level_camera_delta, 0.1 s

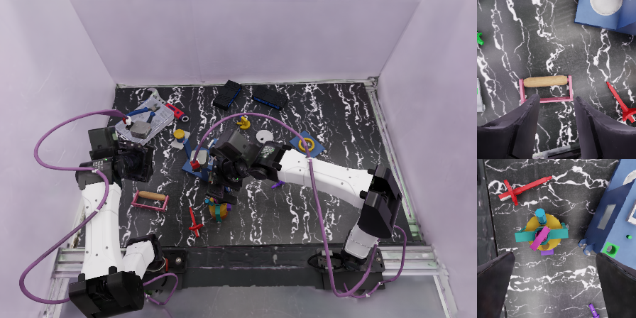R -65 780 359, -65 76 7, 7 -3 100, 86. L -288 758 405, 17 77 62, 96 0 -26, 35. Camera 962, -1 87 50, 100 1 0

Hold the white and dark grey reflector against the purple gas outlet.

R513495535491524491501 L500500500500500500501
